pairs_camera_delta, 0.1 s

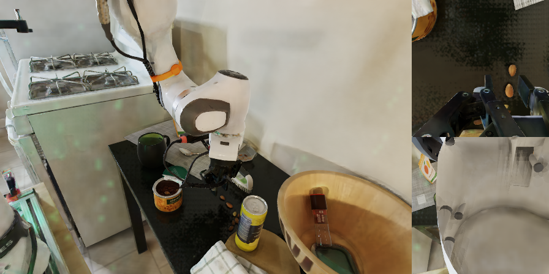R 40 156 654, -6 85 53, 81 -26 52, 36. Camera 537, 5 -84 -54

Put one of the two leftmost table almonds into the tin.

position x=+8 y=+19 z=+19 rotation rx=+1.0 ry=-0.5 rz=-0.9 grip=-1
